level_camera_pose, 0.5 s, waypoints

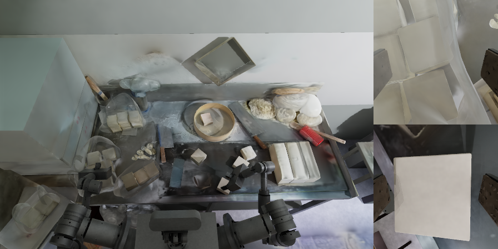R 256 1314 391, -42 91 1, 47 21 86, 78. L -489 1252 453, -4 84 54, 100 1 5, 78. Camera 1400, 1 85 52, 100 -1 0
R564829348458591501547521586078 L378813363496584554600501505078

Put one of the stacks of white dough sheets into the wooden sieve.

R563830346458591501547521586078
